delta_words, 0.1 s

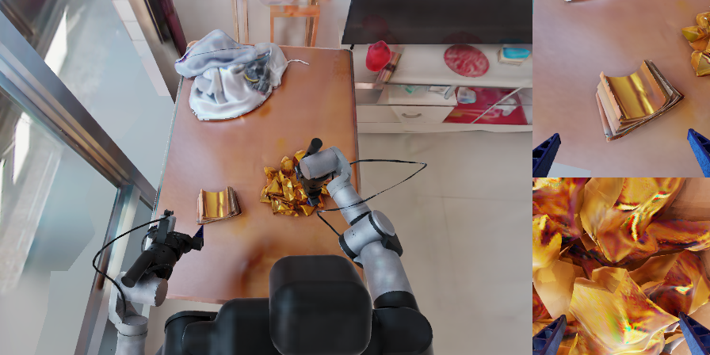R 120 1201 459, -6 99 9, 36 10 -93, 91. L -274 1041 289, 21 58 79, 97 -3 -24, 103. Camera 1258, -2 92 39, 100 2 0

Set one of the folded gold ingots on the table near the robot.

R left 2 tipaway 0 close 20
